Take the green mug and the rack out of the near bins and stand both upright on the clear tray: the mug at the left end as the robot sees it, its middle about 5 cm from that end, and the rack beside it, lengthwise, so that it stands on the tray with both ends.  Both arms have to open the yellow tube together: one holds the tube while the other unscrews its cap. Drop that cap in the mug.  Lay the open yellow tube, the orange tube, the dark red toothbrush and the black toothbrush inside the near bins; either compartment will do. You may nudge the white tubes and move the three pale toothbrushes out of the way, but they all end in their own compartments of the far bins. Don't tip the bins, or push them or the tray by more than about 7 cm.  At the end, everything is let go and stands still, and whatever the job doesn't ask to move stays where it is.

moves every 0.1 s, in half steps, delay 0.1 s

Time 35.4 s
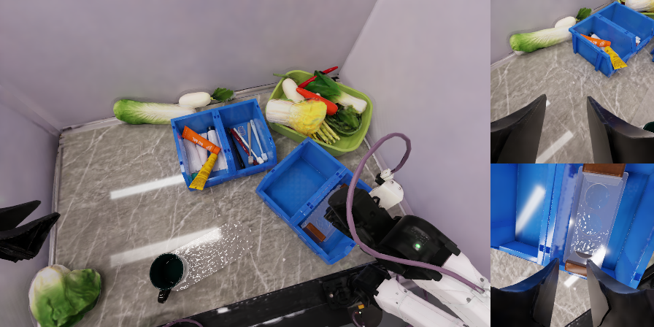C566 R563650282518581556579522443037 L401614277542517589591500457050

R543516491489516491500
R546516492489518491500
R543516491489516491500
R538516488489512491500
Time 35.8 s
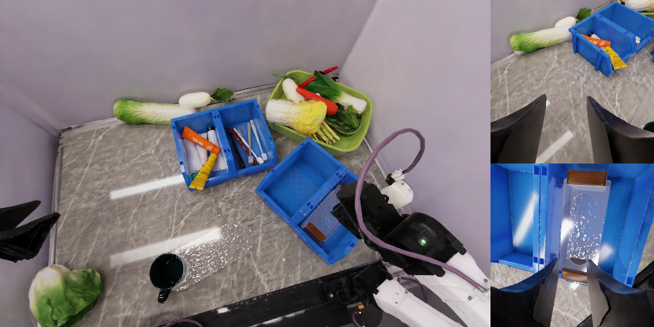C566 R567651283523581553574522436037 L401614277542517589591500457050

R536516487489510491500
R536516487489510491500
R536516487489510491500
R529516487489506491500
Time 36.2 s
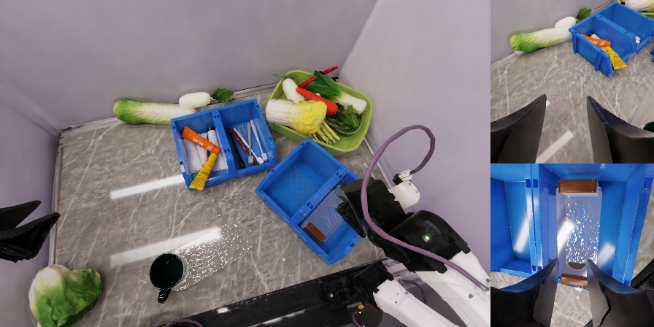C566 R570651284526582551569522431037 L401614277542517589591500457050

R523516485489502491500
R518516484489500491500
R516514485491500490500
R516514485491500490500
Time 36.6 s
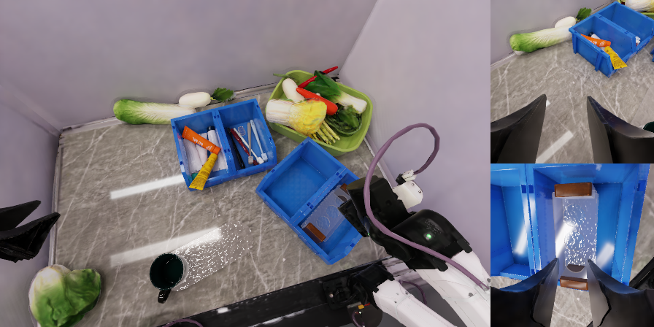C566 R572651284527582550567521429037 L401614277542517589591500457050

R514512485491500490500
R514508490493500492500
R511504495496500495500
R508502500
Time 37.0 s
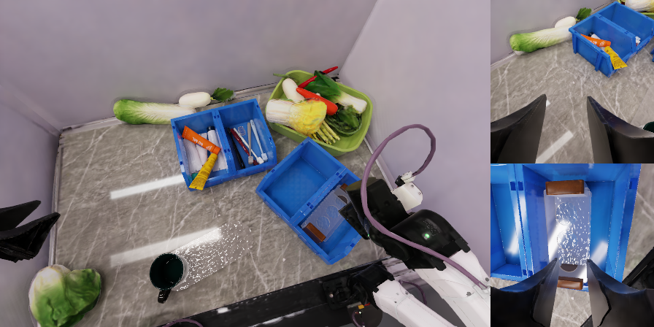C566 R573653282529583547568517429037 L401614277542517589591500457050

R504500501
hold
hold
hold
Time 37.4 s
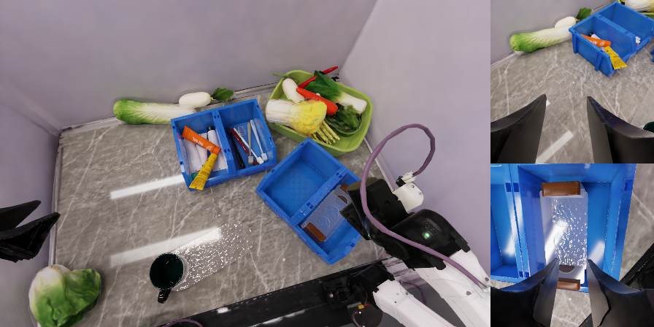C566 R574653281530583547568516429037 L401614277542517589591500457050

hold
hold
hold
R498528509495500497500
R500558513490498495500
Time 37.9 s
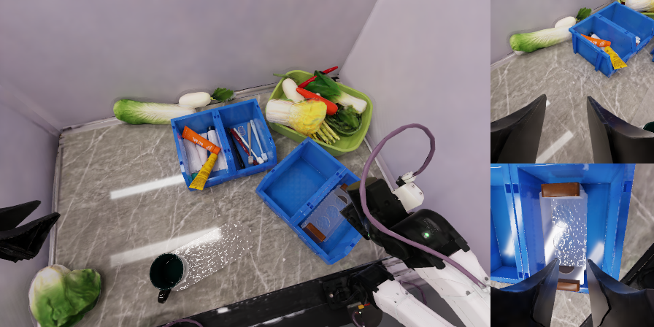C566 R574653282530583546568515428037 L401614277542517589591500457050

R498566513489496493500
R496562516493496496500
R494548521496498499500
R494534521
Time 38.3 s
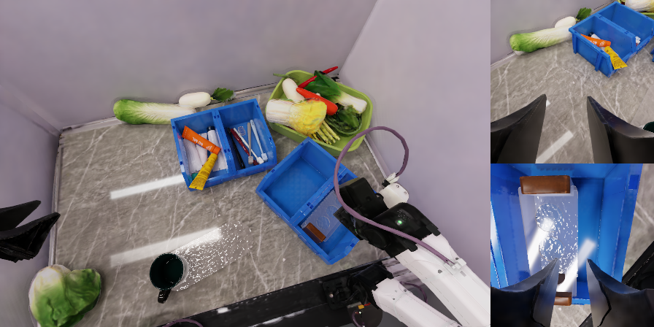C566 R575664281534585539570504428037 L401614277542517589591500457050

R495532518498500501500
R495530516498498501500
R494528514
R495520512
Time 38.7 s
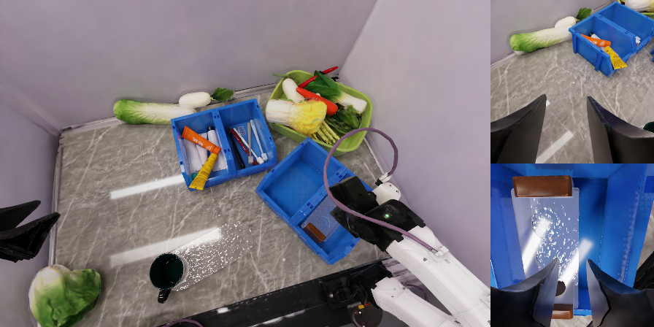C566 R575669282536586536570501428037 L401614277542517589591500457050

R495516510501500502500
R495514510
R497518509498500501500
R498516507
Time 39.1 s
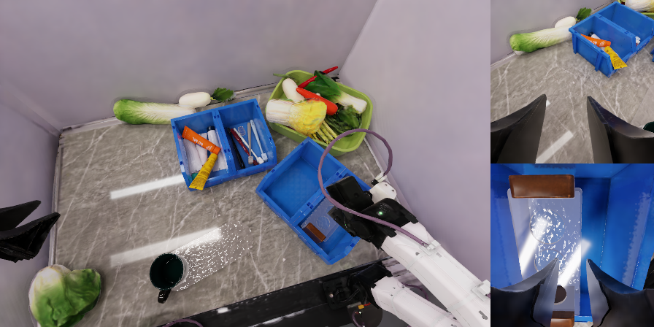C566 R575672283536586535570500429037 L401614277542517589591500457050

R498516507
R498516507499500502500
R498512507
R498508507
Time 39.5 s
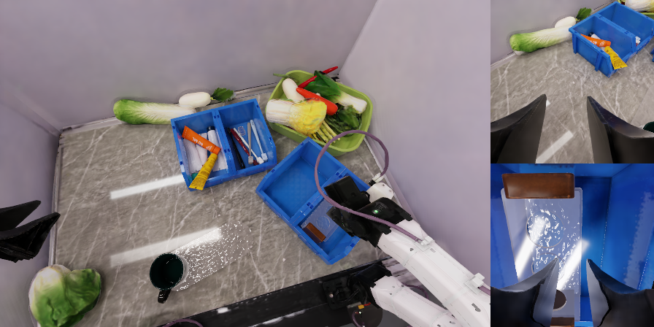C566 R575674283537586534570498428037 L401614277542517589591500457050

R495504506
R495502504
R495502504
R497502503
R497502503
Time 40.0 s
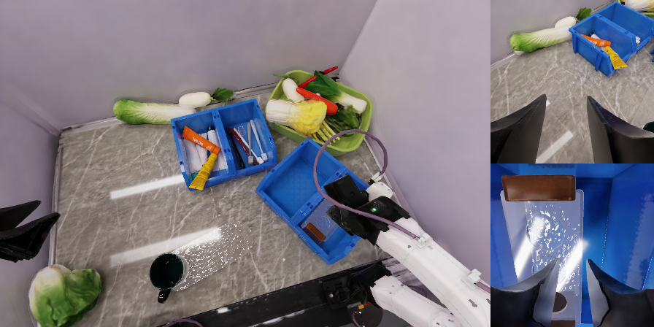C566 R575674284537586534570498428037 L401614277542517589591500457050

R496502501
R496500499
hold
hold
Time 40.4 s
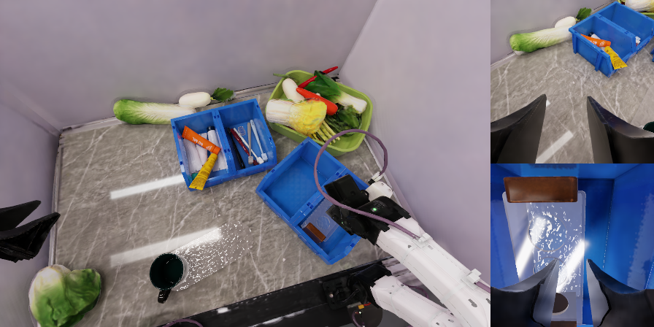C566 R575674284537587534570499428037 L401614277542517589591500457050

hold
hold
hold
hold
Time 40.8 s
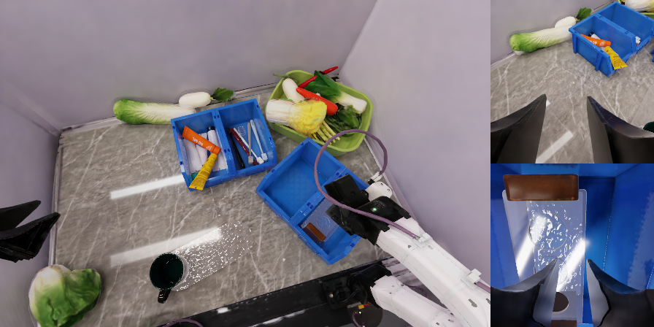C566 R574675284536587534570499429037 L401614277542517589591500457050

R500500500502500499463
R500500500502500499463
R502500499502500499476
R502500499500500500478
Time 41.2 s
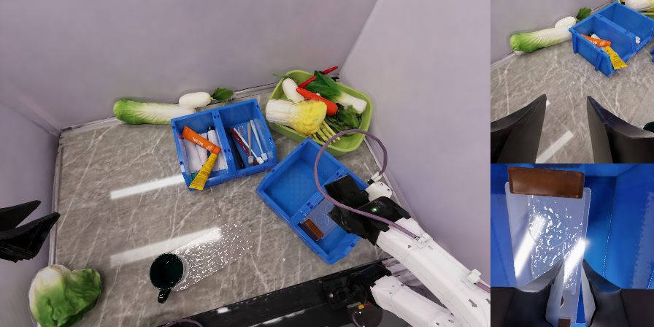C566 R574675284536587534570499429023 L401614277542517589591500457050

R502500499500500500478
R502500499499500498478
R502490499
R502482499
R503462497
R501442498
R500424500
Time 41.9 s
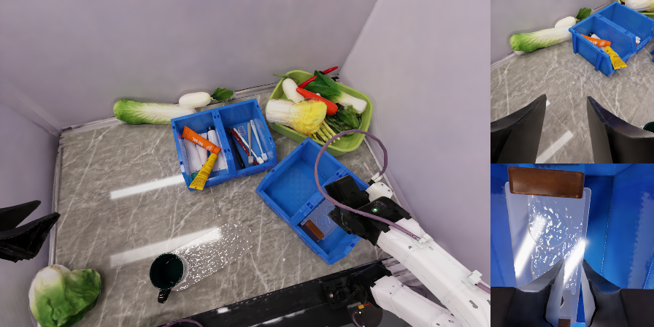C566 R575673282537587532570496429023 L401614277542517589591500457050

R498414507507500502490
R499410504507500502490
R502410499
R501396498
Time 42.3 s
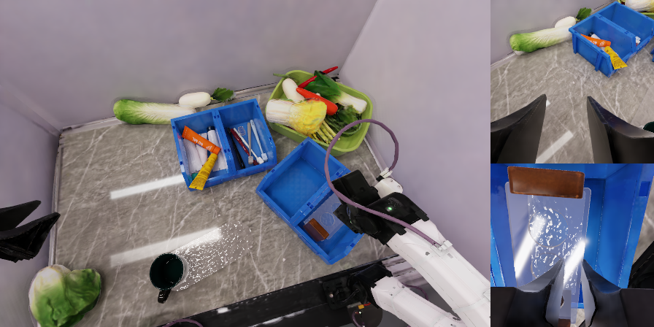C566 R575662283536587534570499429023 L401614277542517589591500457050

R501382498
R496380495502496499490
R491388492499492498490
R475420487494478495490
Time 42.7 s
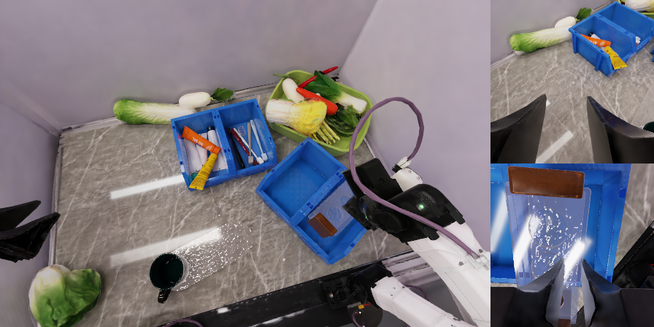C566 R574647283534586537570502429023 L401614277542517589591500457050

R460444485494466495490
R443466486494454495490
R436472490497448497490
R430474496500446500490
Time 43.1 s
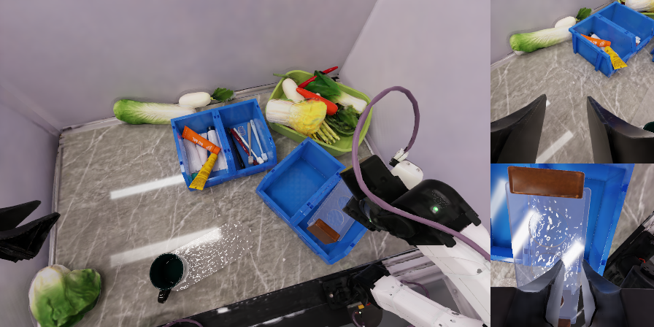C566 R568640281529587540583498444023 L401614277542517589591500457050

R425474500502444501490
R421472503503444503490
R416470507506444505490
R413470510507444508490
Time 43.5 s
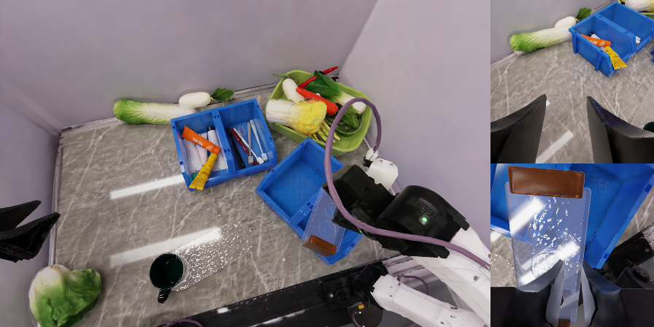C566 R560639279521588543594495465023 L401614277542517589591500457050

R411470510507444508490
R409472509507442510490
R407472510507442510490
R404472508505440511490
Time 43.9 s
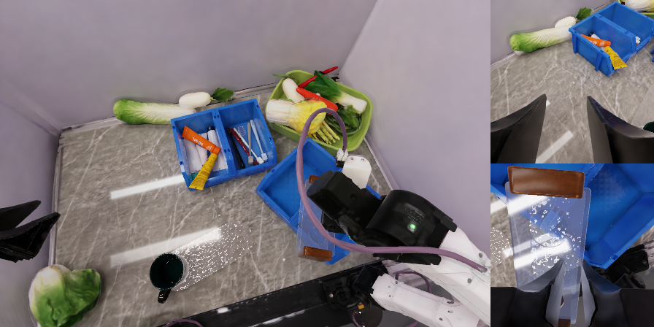C566 R551638278509588546599494491023 L401614277542517589591500457050

R402472507505440511490
R400472507506440513490
R397474506506438513490
R397474504507438515490
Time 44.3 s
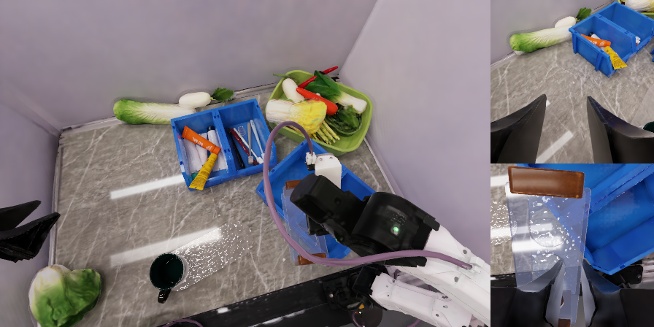C566 R541638277497589546598494519023 L401614277542517589591500457050

R394474503507438515490
R394476501507438515490
R392476502507436517490
R392476502505436517490
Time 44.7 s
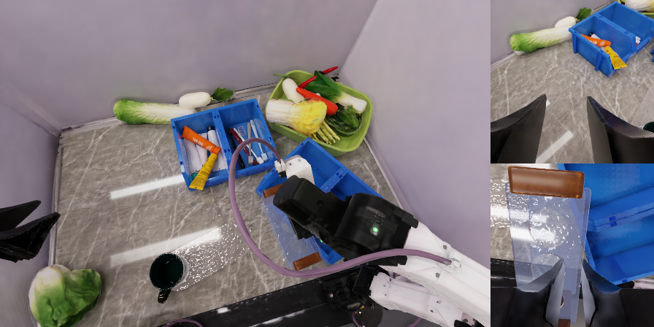C566 R531639276485590541589494545023 L401614277542517589591500457050

R391476500505436517490
R389476498505436517490
R386478497506436519490
R388480494506434519490
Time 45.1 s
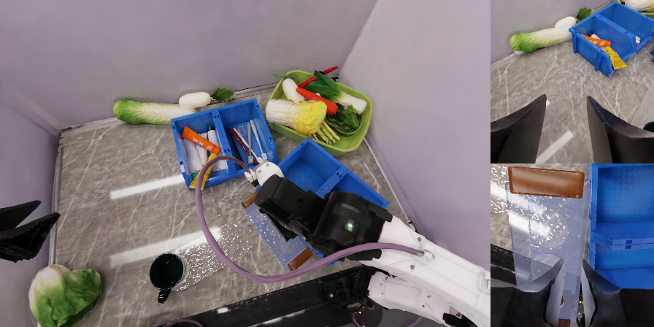C566 R519641275474591533571495570023 L401614277542517589591500457050

R388480494504434520490
R388480494504434520490
R385480493504434522490
R386482491504434522490
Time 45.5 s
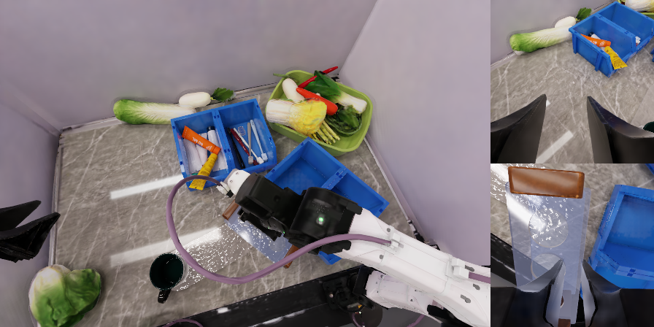C566 R510643275467591524553496585023 L401614277542517589591500457050

R388482488502434520490
R387480486502434520490
R387480486502432520490
R394490482502432520490
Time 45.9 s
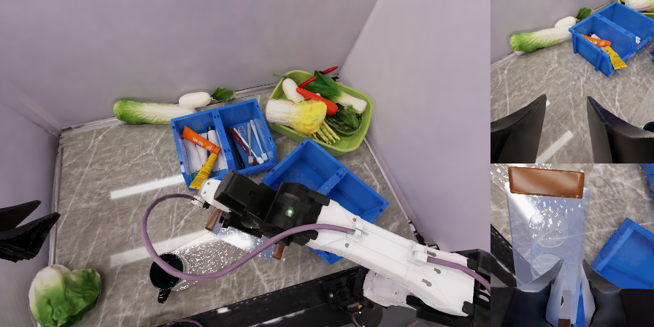C566 R500645274461591513527498596023 L401614277542517589591500457050

R399500478500432521490
R407518476499432519490
R410530473499432519490
R417538473498434521490
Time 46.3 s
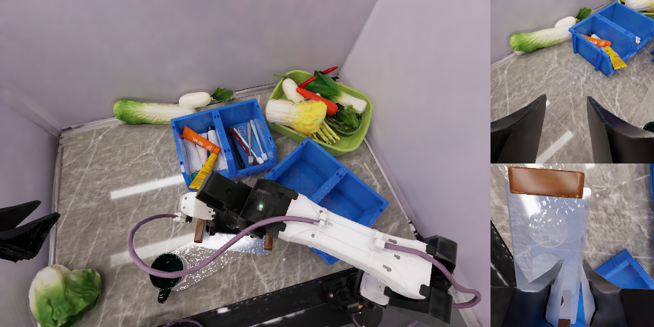C566 R491651273460592500500500600023 L401614277542517589591500457050

R423538473498440521490
R432534475498448521490
R447522476498462520490
R453520475496466516490
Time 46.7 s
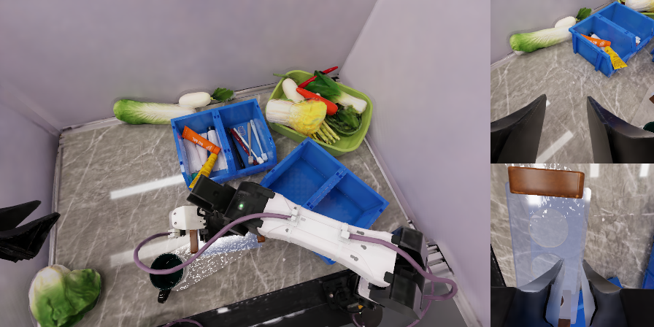C566 R484660272459591490474500597023 L401614277542517589591500457050

R456516474495470516490
R455516474495472516490
R459516475494474514490
R461514474493478512490
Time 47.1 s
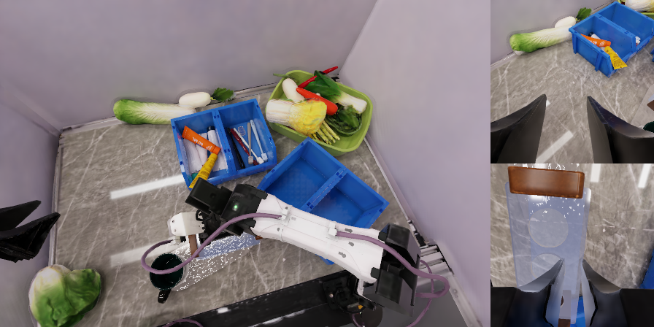C566 R483663271459590486466499594023 L401614277542517589591500457050

R463512476493478512490
R463510474493480512490
R465510473493480512490
R465508475493482512490
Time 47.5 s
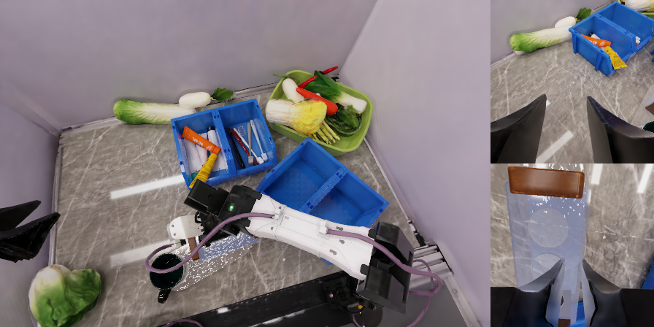C566 R482666271460590484461499592023 L401614277542517589591500457050

R467504474493484511490
R470500476491488511490
R472496477491490511490
R472492477491490513490
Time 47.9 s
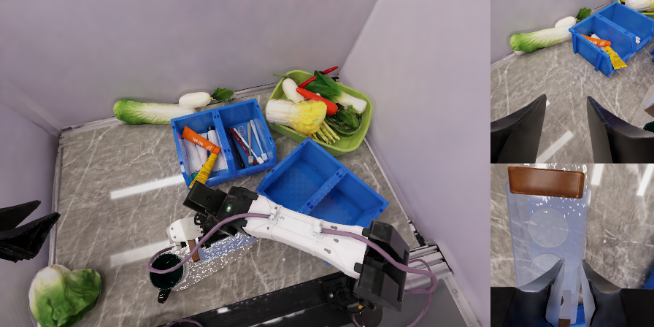C566 R481668270461590483457499590023 L401614277542517589591500457050

R472490477493492512490
R472490477493492512490
R475492480493492511490
R481494485494494508490
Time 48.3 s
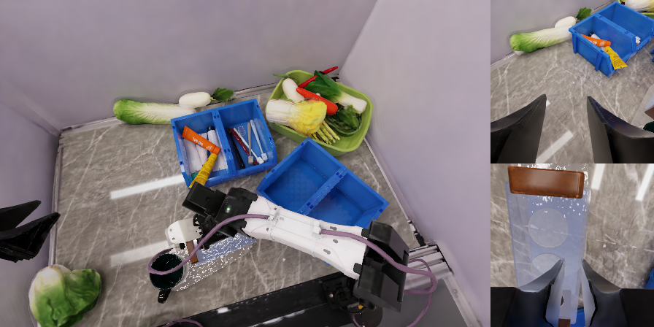C566 R479668269459589481456499590023 L401614277542517589591500457050

R489496493497498503490
R494496500
R496496501
R497494503
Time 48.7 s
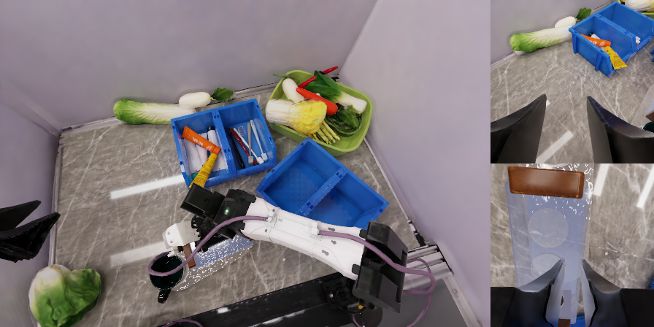C566 R478668267457588478454500589023 L401614277542517589591500457050

R497492503
R497492503
R499494502
hold
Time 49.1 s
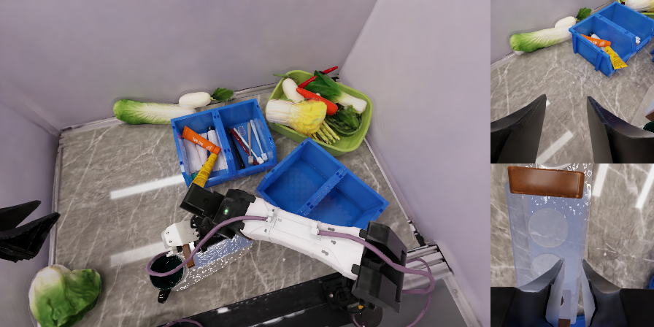C566 R477667268456587478454499589023 L401614277542517589591500457050

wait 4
R504502501
hold
hold
R500504500505492494490
R495506497509482489490
R495514497509484489490
